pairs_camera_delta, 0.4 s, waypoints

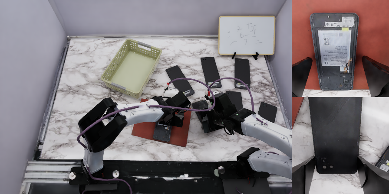R 293 120 968, -12 2 99, 95 -28 12, 76. L 89 104 981, 12 5 99, 98 15 -12, 92. Camera 940, -2 -49 -87

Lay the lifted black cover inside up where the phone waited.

R: position x=+2 y=+7 z=+6 rotation rx=-0.1 ry=+0.0 rz=+0.2 grip=-14 | L: position x=-3 y=+7 z=+5 rotation rx=-0.5 ry=+0.2 rz=+1.0 grip=+1
